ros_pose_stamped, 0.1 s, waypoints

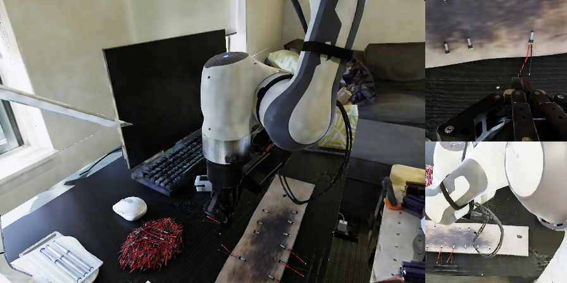R 412 194 67, 3 0 -100, 2 100 0, 4. Camera 158 611 497, 50 -75 -44, -84 -54 -5
pose: {position: {x: 0.4122, y: 0.1938, z: 0.0668}, orientation: {x: 0.009, y: 1.000, z: 0.000, w: 0.013}}
gripper: {position: 0.0044}

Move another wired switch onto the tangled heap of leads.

pose: {position: {x: 0.4618, y: 0.2177, z: 0.0676}, orientation: {x: -0.010, y: 1.000, z: 0.000, w: 0.010}}
gripper: {position: 0.0000}
